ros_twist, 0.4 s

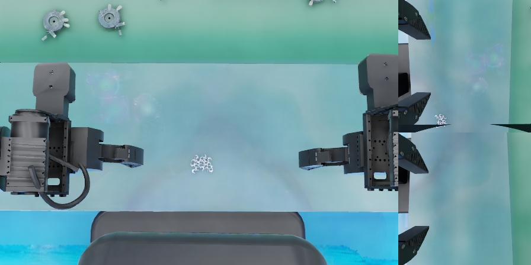R 221 -234 77, 0 8 -100, 0 -100 -8, 98. L 222 157 77, 0 -9 -100, 0 -100 9, 99. Camera 150 -6 850, 15 0 -99, 1 -100 0

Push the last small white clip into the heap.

finished: true
